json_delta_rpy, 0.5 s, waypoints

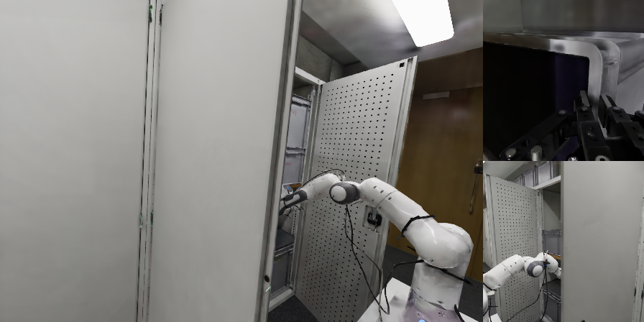R 904 -21 325, 66 0 -75, -75 0 -66, 14. Camera -48 903 832, 80 -59 -9, -58 -81 9

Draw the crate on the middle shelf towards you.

{"arm": {"position": {"x": -91.4, "y": 22.2, "z": 14.1}, "rotation": {"roll": 0.3, "pitch": 0.5, "yaw": -6.4}, "grip": 0.00}}
